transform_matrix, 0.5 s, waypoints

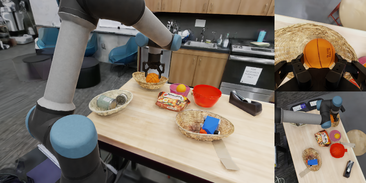R 653 100 70, -1 0 -100, 34 -94 0, 71. Camera -182 -321 467, 74 48 -48, 55 -84 2
matrix: 0.941 0.338 -0.007 0.653 0.338 -0.941 0.001 0.100 -0.006 -0.003 -1.000 0.070; gripper: 0.071

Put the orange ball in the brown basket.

matrix: 0.941 0.338 -0.004 0.653 0.338 -0.941 0.001 0.100 -0.004 -0.002 -1.000 0.096; gripper: 0.031
